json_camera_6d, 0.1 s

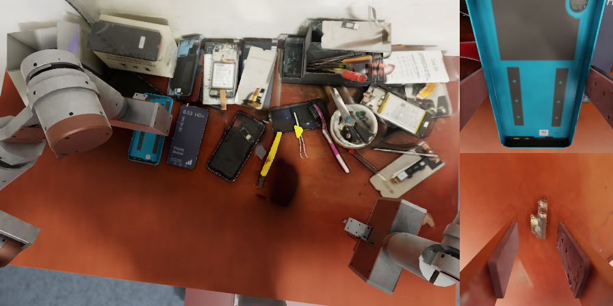R 288 173 583, 8 12 99, 44 -90 7, 30. L -189 -60 606, 7 12 99, 98 19 -10, 76. Camera 661, -8 -12 -99
{"right": {"position": [0.288, 0.173, 0.583], "rotation": [-0.896, -0.427, 0.122, 0.437, -0.896, 0.072], "gripper": 0.030}, "left": {"position": [-0.189, -0.060, 0.606], "rotation": [0.196, -0.975, 0.106, 0.978, 0.186, -0.097], "gripper": 0.076}}

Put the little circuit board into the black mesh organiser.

{"right": {"position": [0.289, 0.174, 0.586], "rotation": [-0.894, -0.430, 0.123, 0.440, -0.895, 0.071], "gripper": 0.030}, "left": {"position": [-0.189, -0.060, 0.606], "rotation": [0.195, -0.975, 0.107, 0.978, 0.185, -0.096], "gripper": 0.071}}
